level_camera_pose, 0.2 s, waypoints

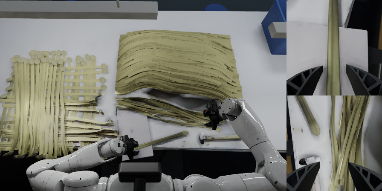R 371 1052 299, -25 97 4, 16 0 99, 49. L -46 1166 157, 48 87 14, 28 0 -96, 50. Camera 1200, -1 92 40, 100 1 0
R593763325475597504516500599049 L488791289548587514528500404050

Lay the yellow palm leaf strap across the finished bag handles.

R593763325475597504516500599050 L488793289548587514528500404050
